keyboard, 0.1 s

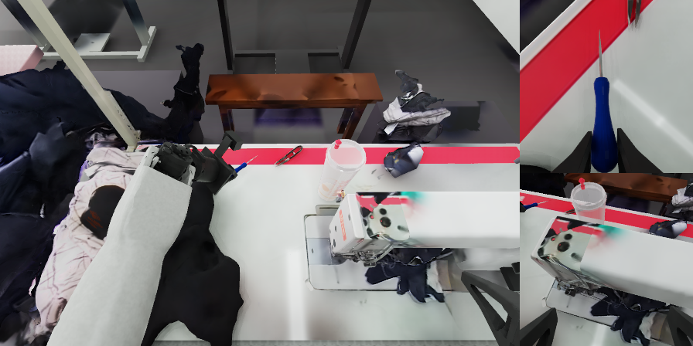R 294 326 49, -19 63 75, 97 0 25, 89. L -87 563 331, 43 82 37, 66 0 -75, 20. Camera 621, -2 86 51, 100 2 0

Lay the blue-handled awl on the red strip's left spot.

L> a3 f4 w9 x5
